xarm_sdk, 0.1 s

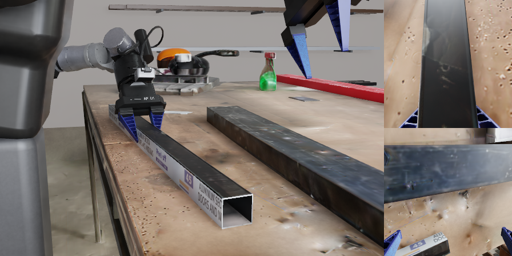R 458 -282 218, 11 -44 -89, 0 -90 44, 103. L 233 104 20, 10 -74 -67, -99 -13 0, 46. Camera 114 -859 249, 23 95 -21, 97 -23 0
right.set_servo_cartesian([457.9, -282.3, 217.7, 153.6, -5.7, 2.9])
right.set_gripper_position(850)
left.set_servo_cartesian([232.8, 103.6, 20.4, -180.0, -48.0, -82.3])
left.set_gripper_position(380)

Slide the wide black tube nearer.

right.set_servo_cartesian([461.7, -275.3, 215.9, 154.6, -6.0, 2.8])
left.set_servo_cartesian([232.5, 103.9, 32.0, -180.1, -48.0, -82.3])
left.set_gripper_position(7)
